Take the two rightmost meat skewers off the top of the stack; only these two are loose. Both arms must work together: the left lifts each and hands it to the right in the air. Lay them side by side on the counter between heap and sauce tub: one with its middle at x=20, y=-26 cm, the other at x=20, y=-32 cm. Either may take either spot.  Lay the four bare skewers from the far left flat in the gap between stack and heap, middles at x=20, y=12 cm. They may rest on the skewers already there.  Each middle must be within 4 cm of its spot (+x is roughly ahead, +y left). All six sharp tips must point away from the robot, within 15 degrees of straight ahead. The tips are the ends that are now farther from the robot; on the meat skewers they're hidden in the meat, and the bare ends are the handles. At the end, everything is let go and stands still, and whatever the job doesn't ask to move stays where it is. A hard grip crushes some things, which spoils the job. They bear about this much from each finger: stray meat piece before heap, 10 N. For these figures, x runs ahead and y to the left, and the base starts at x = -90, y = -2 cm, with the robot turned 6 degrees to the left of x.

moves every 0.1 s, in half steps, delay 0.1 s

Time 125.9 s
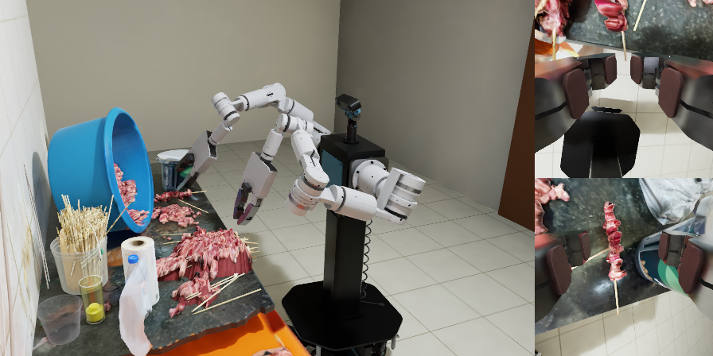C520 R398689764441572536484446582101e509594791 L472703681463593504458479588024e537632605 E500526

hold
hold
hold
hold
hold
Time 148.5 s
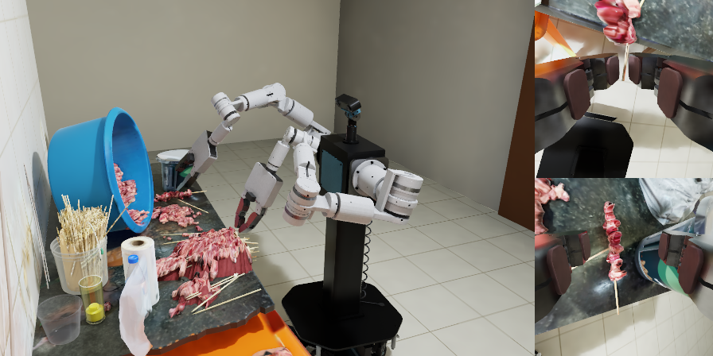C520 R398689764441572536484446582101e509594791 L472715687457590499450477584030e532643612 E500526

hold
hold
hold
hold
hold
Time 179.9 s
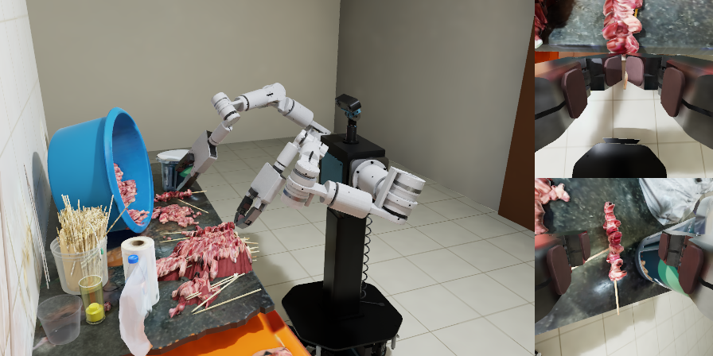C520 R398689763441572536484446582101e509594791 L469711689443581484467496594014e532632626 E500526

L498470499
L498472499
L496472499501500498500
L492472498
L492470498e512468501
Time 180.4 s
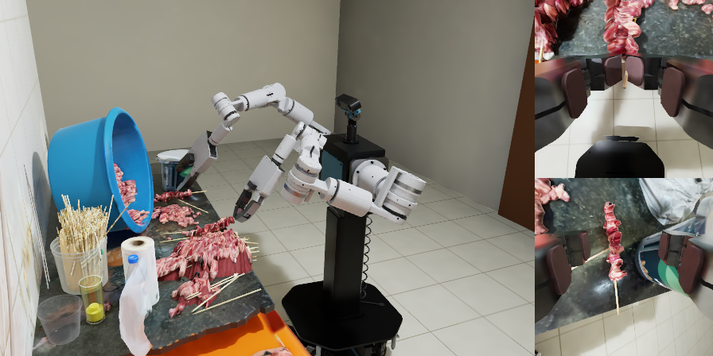C520 R398689763441572536484446582101e509594791 L468704689445582484467496594014e534628626 E500526

L494470498499500498500e513464504
L492470498
L492474498
L492474498499500498500
L488472497
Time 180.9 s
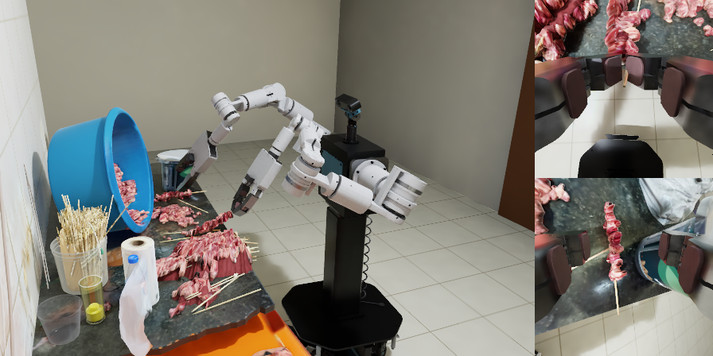C520 R398689763441572536484446582101e509594791 L467697688447583483467498595014e536622627 E500526

L488472497501500496500e513470504
L490474497e515468505
L487470494499498498500
L487472494
L492480498
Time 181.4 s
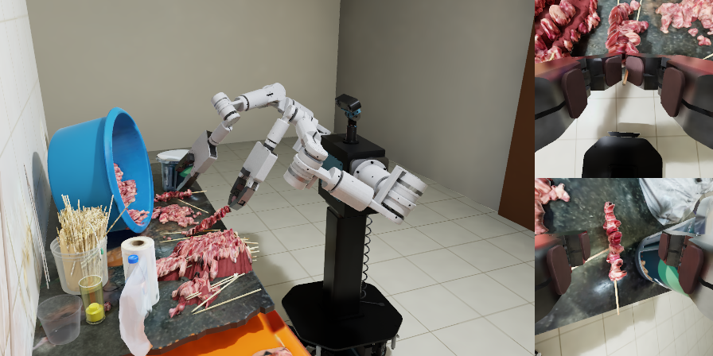C520 R398689763441572536484446582101e509594791 L464690687449584483467499594014e539616629 E500526

L492480498501500498500
L487476496
L485474494e515474505
L487476494501500498500e515472505
L485474494
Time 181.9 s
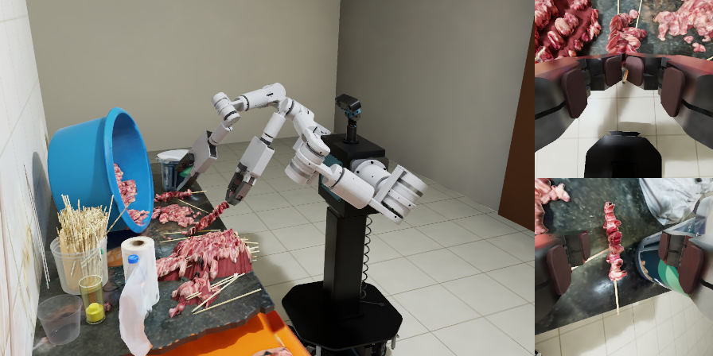C520 R398689763441572536484446582101e509594791 L462685686451585483468500595014e541613630 E500526

L488482497
L498494499
hold
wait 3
L492490498501500498500
L483482495
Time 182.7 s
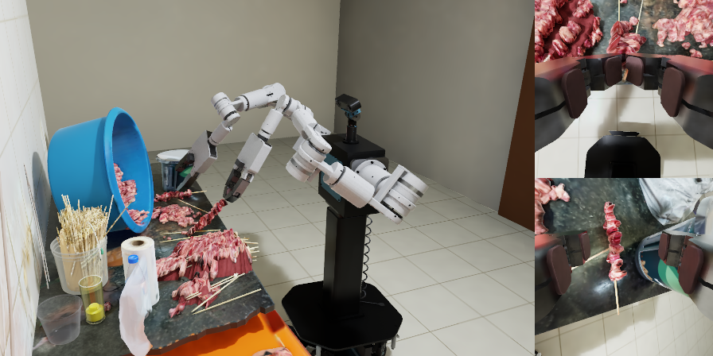C520 R398689763441572536484446582101e509594791 L459681685451586483468500595014e542611631 E500526

L481480492
L483480493
L483478495501500498500
L481478494e513482514
L485482495e514480510
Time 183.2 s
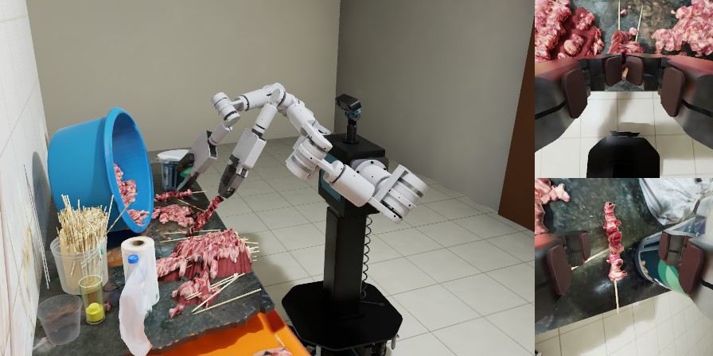C520 R398689763441572536484446582101e509594791 L454676684452586483468500595014e543610634 E500526

L483482493
L481484492
L479482492
L479482492
L479482492
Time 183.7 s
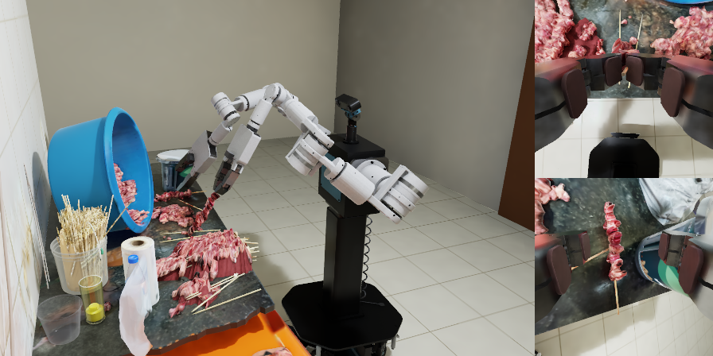C520 R398689763441572536484446582101e509594791 L449671681452586483467500595014e545607637 E500526

L479482494
L483486495e509488519
L483488493e509488517
L479484487
L476486489
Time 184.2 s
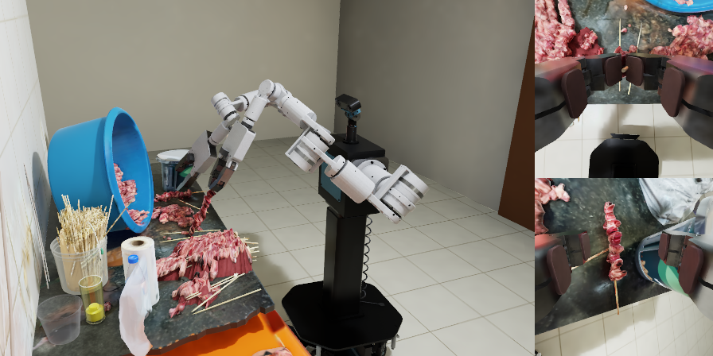C520 R398689763441572536484446582101e509594791 L445668679452586483467500595014e546606642 E500526

L478486491
L478486491
L478486491
L481488492
L482490491502500499500
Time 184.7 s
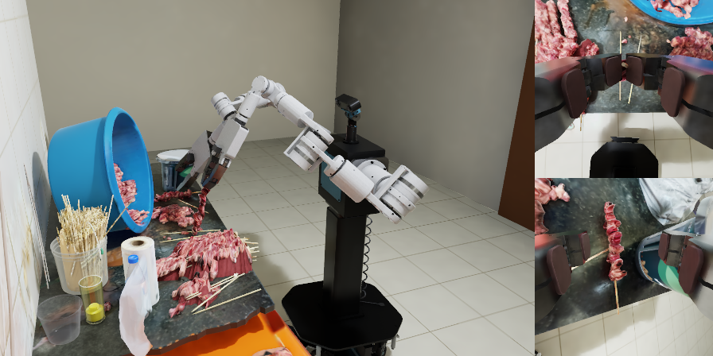C520 R398689763441572536484446582101e509594791 L438664677452586484468500595014e546608648 E500526

L481488488501504498500
L481486488e507500527
L480486490500504500500e509494517
L476482483
L479486486500502500500
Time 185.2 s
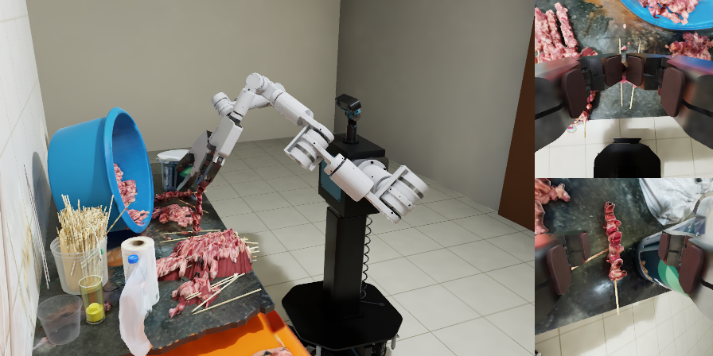C520 R398688763440572535484446583101e509593791 L433660673452586485471500596014e547607652 E500526

R502496499e499488502 L494484484500508500500e503474461
L506484479500512500500
R500506500 L508482473500514500500
R500506500 L506482479500512500500
L506484479500512500500
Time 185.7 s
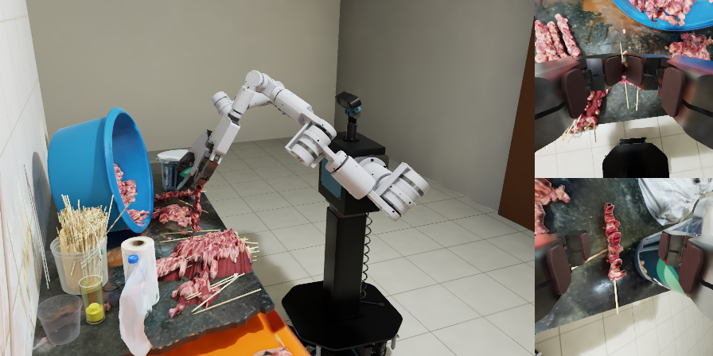C520 R398688763440572536484446583101e508591791 L434657669451587490481500598014e548601641 E500526

L506484479500514500500
L507480477502514501500
L506484481502512501500
L506484479500512500500
L506484479500514500500
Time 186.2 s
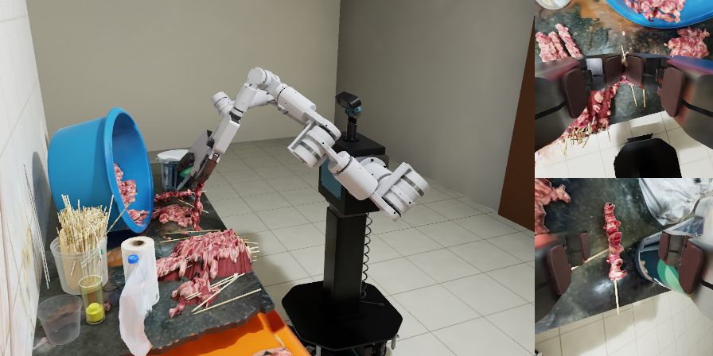C520 R399688763440572536484446583101e508591791 L435653664450587496494501600014e549599630 E500526

L507482477500514500500
L506484481500512500500
L503492490
hold
hold
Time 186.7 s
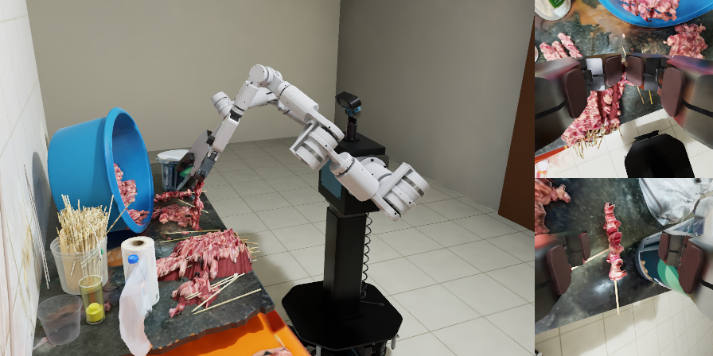C520 R399688763440572536484446583101e508591791 L436650660449586500501501600014e550598624 E500526

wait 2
R508500494492506500500e500496506
R530502475472520496500e502490513
R555498447450536492500e506482523
R566484424439544488500e507480527
R568470410437544486500e506478529
